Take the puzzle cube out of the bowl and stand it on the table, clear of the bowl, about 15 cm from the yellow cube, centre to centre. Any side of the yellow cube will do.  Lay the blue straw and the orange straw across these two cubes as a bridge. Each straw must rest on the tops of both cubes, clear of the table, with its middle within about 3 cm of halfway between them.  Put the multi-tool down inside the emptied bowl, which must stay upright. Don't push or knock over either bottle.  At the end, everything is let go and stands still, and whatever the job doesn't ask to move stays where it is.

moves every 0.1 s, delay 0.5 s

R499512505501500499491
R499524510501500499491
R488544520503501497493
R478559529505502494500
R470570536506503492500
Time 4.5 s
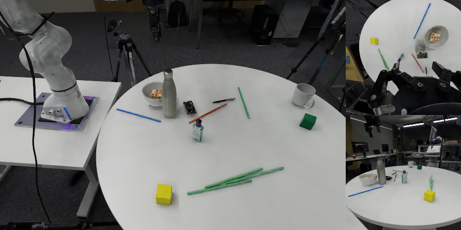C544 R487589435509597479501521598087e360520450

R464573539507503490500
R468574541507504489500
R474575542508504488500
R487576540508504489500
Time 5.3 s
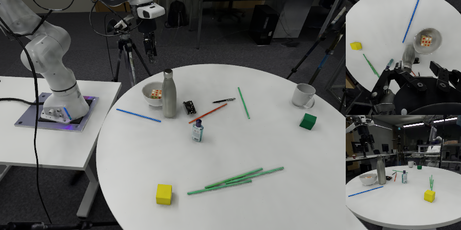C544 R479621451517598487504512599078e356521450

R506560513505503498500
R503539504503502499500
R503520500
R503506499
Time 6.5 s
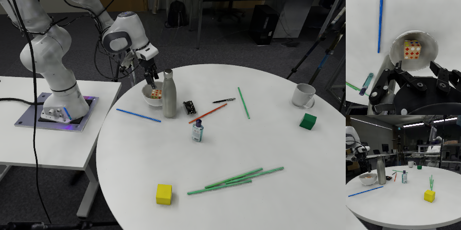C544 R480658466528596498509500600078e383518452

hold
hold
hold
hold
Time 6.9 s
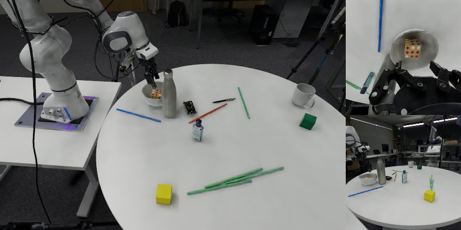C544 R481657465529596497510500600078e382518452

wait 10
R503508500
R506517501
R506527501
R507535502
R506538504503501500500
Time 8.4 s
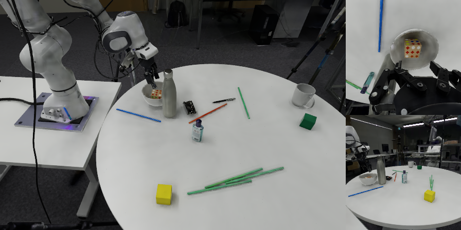C544 R480657465529596497510500600078e383518453

R507536507505501500500e566514462
R508532509506501500500e560515462
R508530509506501500500e555516465
R509527508506501500500e548515470
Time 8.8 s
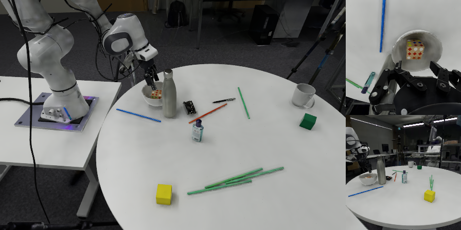C544 R479662463529595493509504599078e387519452

R509523506505502500500
R511518506504502501500
R511513507503501501500
R510509507
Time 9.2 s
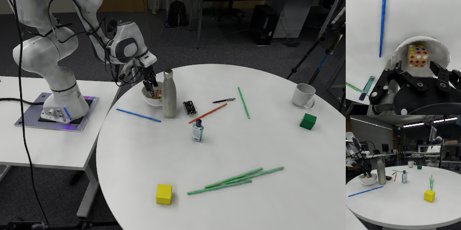C544 R478668463529595493509505600078e397520448

R509506507
R508505506501500500460
R507504505501501500460
R507504505501501500460
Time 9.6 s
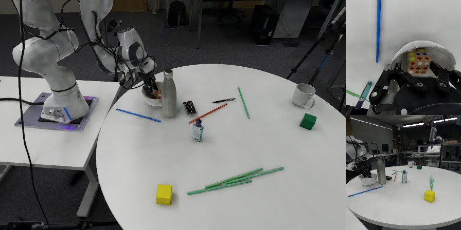C544 R478674463529596496510501600078e406523442

R506503504501500500460
R504503502501500500460
R502503500500500500460
R500503500500500500460
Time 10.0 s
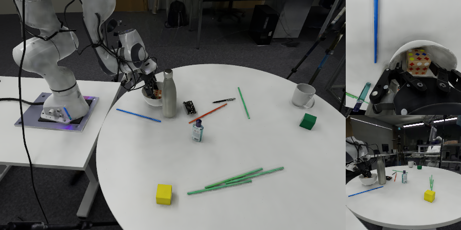C544 R479675464529596496510501600066e408524441

R499503500500500501460
R499503500
R499502500
R499502500
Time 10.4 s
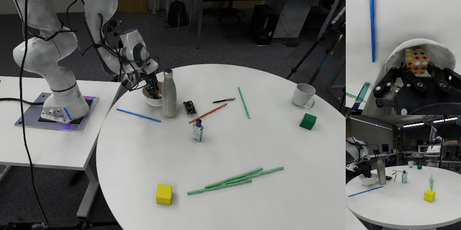C544 R481675465530595497510500600054e409524441

R499502500
R498501500
R497500500
R496500500
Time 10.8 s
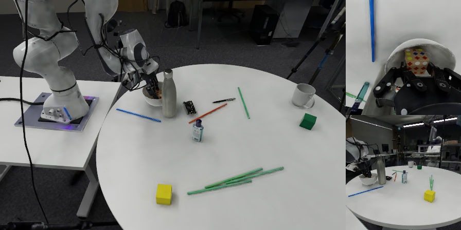C544 R481675465530595497510500600054e409524441

R495500500
R495500500
R495500500
R495500500
R495500500
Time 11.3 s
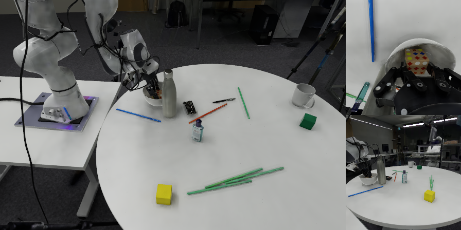C544 R481675465530595497511500599054e409524441

R495500500
R495500500
R492487499
R488473498
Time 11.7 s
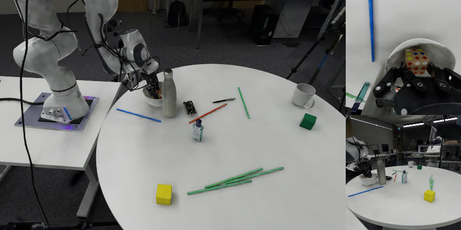C544 R481675465530595497510500599054e409524441

R488449498
R489425498500499497490e384476530
R485405491499498495490e357479517
R479388485500498494490e334487499
R463387470501498495490e317500482
R448392460504498495490e308517468
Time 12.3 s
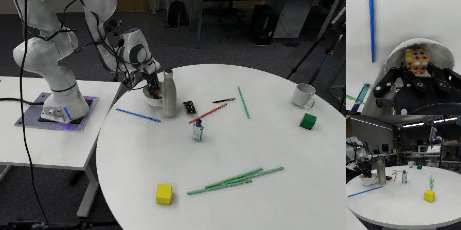C544 R481674465525597497511500599054e405523443

R442408449506497494490e319533464
R450420439506497490490
R465433432505498488490
R471449426503499490490
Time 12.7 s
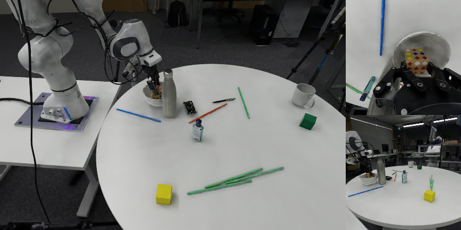C544 R481659459524597491513506599054e385520448

R478471419500500493490
R487486413498500495490
R502501410497501496490
R515509408497501498490
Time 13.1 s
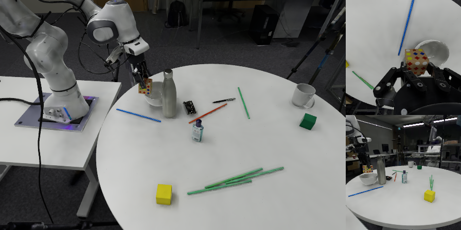C544 R467639442523597496512501599054e350523443

R532518409496501498490
R543526408495501500490
R553535414494501501490
R560540421494501502490
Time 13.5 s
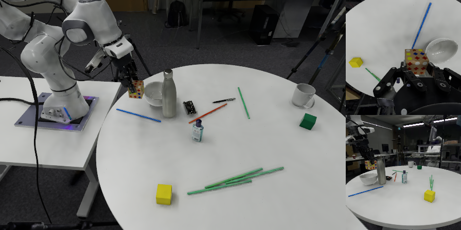C544 R461634420528596500512497599054e337529441

R560542432494500502490
R550532444492500502490
R542525449491500502490
R540518455491500500490
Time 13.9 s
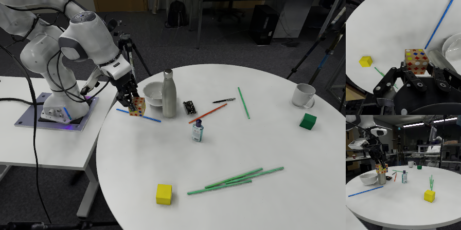C544 R468640398531595501513494599054e354523435

R546524454492500499490
R553534453493499500490
R546539461494499501490
R536543469495499503490
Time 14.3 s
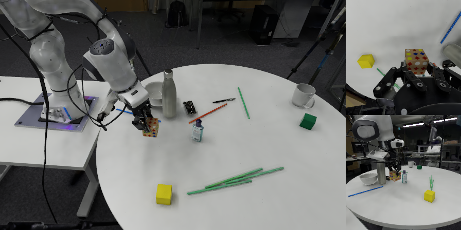C544 R481653386528596503514493599054e385520433

R521532478496499503490
R513517484
R510502487
R509494490
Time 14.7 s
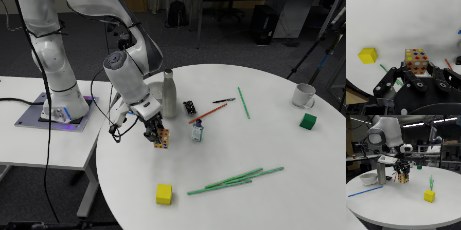C544 R491658378532595499515496599054e408524442

R507492492501500497490
R506492493501500497490
R504494496
R503495499
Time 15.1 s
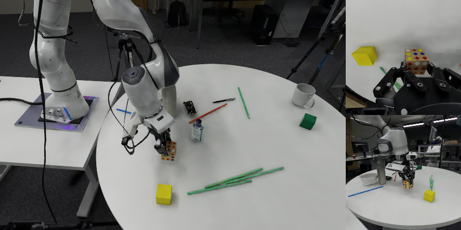C544 R496670373526596495514501599054e425533446

R502496502
R501497504
R500499503
R498500502
